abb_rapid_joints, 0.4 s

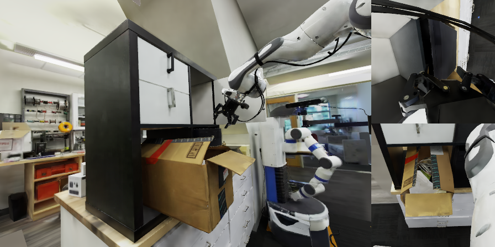R joints -12 12 -15 -102 29 149 -128, 695 -311 391, 64 -10 -76, -76 11 -65, 88. Camera 367 522 356, 57 -82 6, -82 -57 -5
MoveAbsJ [-12.2,12.1,-14.7,-101.5,29.5,149.2,-127.7], vmax, fine, tool0;
g_MoveTo 88.2;

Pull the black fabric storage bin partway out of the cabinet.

MoveAbsJ [-12.4,12.7,-14.6,-100.6,30.1,148.5,-128.0], vmax, fine, tool0;
